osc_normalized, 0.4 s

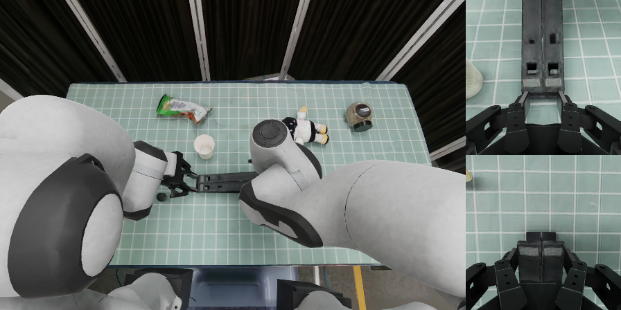R 380 -70 89, 2 -14 -99, -100 -8 0, 56. L 358 180 28, 5 -57 -82, -100 -8 0, 36. Camera 142 31 859, 37 3 -93, 10 -100 1

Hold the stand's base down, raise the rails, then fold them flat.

[-0.007, 0.100, 0.189, -0.210, -0.027, 0.001, 0.63, -0.001, 0.002, 0.000, 0.000, 0.000, 0.000, 0.14]
